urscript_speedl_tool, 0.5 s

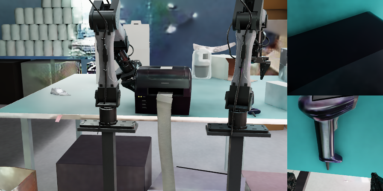R 472 218 1375, -1 100 -1, 100 1 0, 72. L -26 260 1451, 45 82 36, 19 -48 85, 94. Camera 369, 0 21 98, 100 1 0

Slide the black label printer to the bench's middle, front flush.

speedl(in_tool([0.000, 0.000, 0.000, 0.00, 0.00, 0.00]), a=5) # right
rq_move(59) # right
speedl(in_tool([-0.032, 0.005, 0.012, -0.02, -0.03, 0.02]), a=5) # left
rq_move(0) # left
